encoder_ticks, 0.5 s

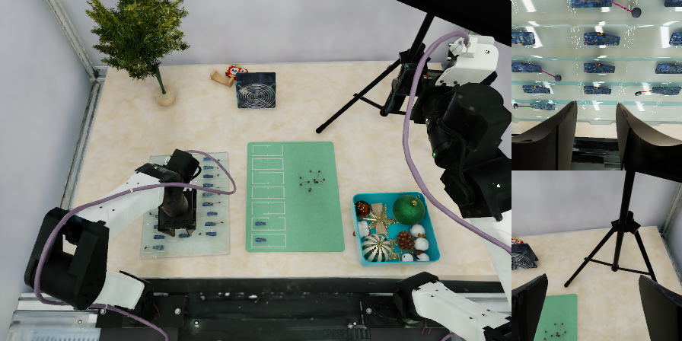R joints 21 56 78 -28 24 4, 315 -265 424, 99 -7 -11, -8 -100 -4, 86. L joints -22 82 44 -46 -5 -25, 192 225 37, 12 3 -99, 5 -100 -2, 40. Camera -155 16 959, 49 2 -87, 0 -100 -2
2281,2688,2937,1734,2324,2097,86,1792,2976,2552,1521,1994,1763,40

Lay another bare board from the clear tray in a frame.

2281,2688,2937,1734,2324,2097,86,1802,2977,2541,1544,2009,1778,39
